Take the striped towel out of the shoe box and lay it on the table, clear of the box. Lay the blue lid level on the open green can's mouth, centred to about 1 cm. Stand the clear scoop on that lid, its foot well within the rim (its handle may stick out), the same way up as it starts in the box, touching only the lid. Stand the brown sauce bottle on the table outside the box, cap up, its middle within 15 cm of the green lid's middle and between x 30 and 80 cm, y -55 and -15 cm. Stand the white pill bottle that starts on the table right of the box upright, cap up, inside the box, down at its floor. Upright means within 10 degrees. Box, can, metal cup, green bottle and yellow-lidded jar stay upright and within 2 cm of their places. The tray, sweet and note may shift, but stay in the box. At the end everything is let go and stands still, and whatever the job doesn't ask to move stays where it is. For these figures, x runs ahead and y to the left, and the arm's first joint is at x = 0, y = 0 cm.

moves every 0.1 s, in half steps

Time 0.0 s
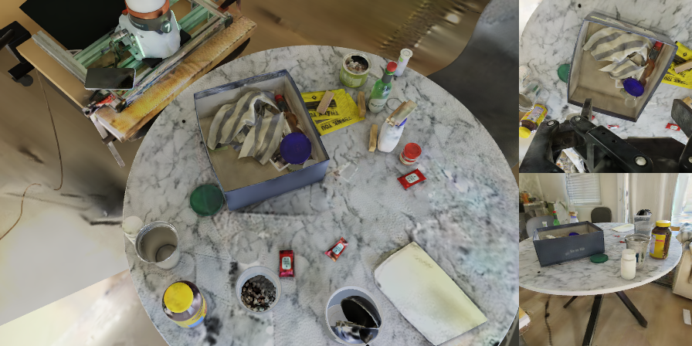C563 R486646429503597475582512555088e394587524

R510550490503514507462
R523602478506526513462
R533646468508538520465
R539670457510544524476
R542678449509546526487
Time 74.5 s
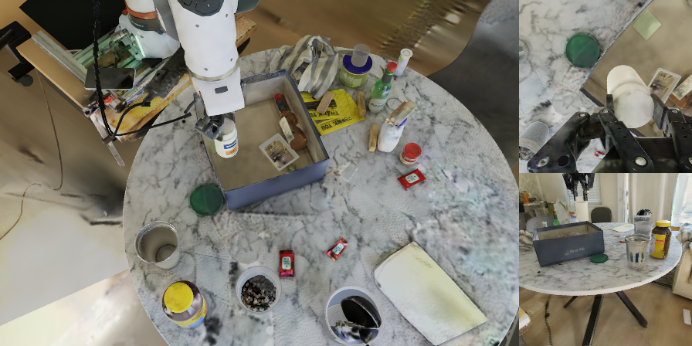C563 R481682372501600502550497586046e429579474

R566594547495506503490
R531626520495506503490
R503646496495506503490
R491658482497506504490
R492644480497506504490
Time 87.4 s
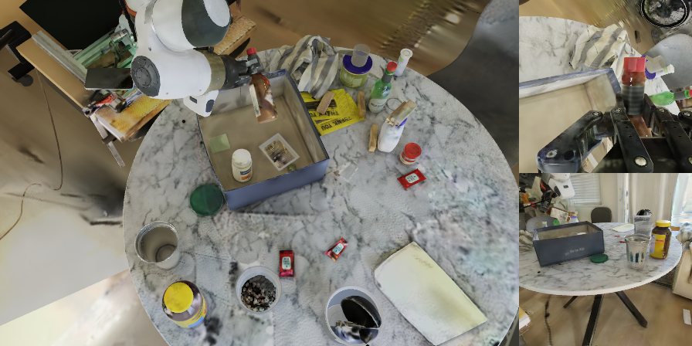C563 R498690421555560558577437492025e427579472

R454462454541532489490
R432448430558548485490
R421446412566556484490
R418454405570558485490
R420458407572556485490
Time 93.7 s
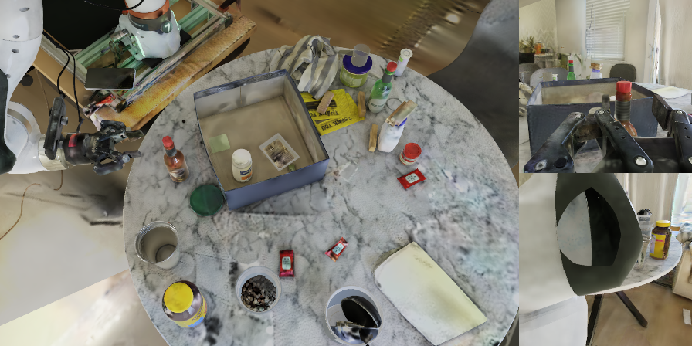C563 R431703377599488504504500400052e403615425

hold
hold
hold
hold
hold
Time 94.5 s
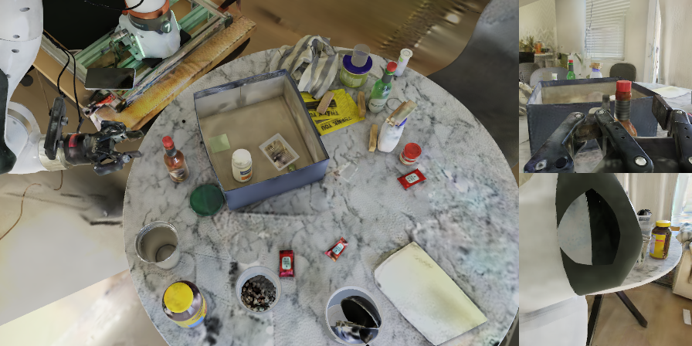C563 R431703377599488504504500400052e403615425

done
